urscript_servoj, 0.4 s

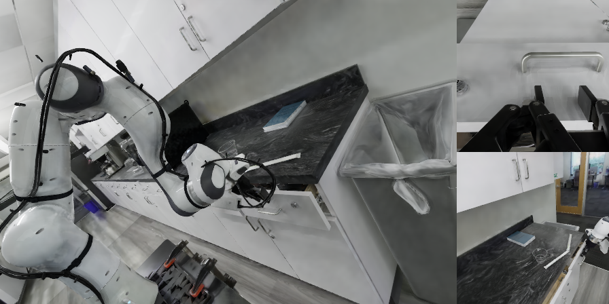R joints -5 37 -17 -141 -46 204 26, 499 -88 -71, 37 3 -93, -4 100 1, 42. Camera 120 -692 382, 50 81 -30, 62 -58 -53
servoj([-0.0916, 0.6417, -0.2888, -2.4679, -0.8012, 3.5655, 0.4594])
rq_move(131)

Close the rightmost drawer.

servoj([-0.0996, 0.6952, -0.2684, -2.3730, -0.7921, 3.5575, 0.4647])
rq_move(132)
